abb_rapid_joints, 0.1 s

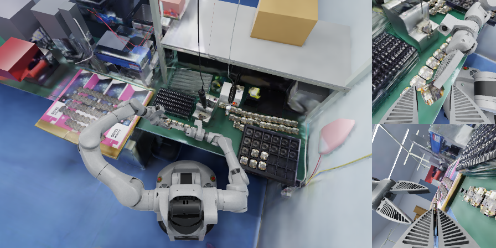R joints -54 -21 -20 -76 70 -47 39, 544 100 117, 31 95 0, 40 -14 -90, 5. L joints -51 53 137 -98 -68 22 -43, 548 131 161, 12 -52 -85, -97 -24 1, 71. Camera -105 -6 1406, 46 0 -89, 0 -100 -1
T_ROB_R: MoveAbsJ [-53.9,-20.9,-20.3,-76.2,69.7,-47.1,38.9], vmax, fine, tool0;
T_ROB_R: g_MoveTo 5.1;
T_ROB_L: MoveAbsJ [-50.9,53.0,136.6,-97.6,-68.3,21.9,-42.6], vmax, fine, tool0;
T_ROB_L: g_MoveTo 70.5;

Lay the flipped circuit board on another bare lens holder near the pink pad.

T_ROB_R: MoveAbsJ [-51.9,-15.8,-14.0,-68.2,84.5,-63.2,25.3], vmax, fine, tool0;
T_ROB_R: g_MoveTo 0.0;
T_ROB_L: g_MoveTo 71.7;
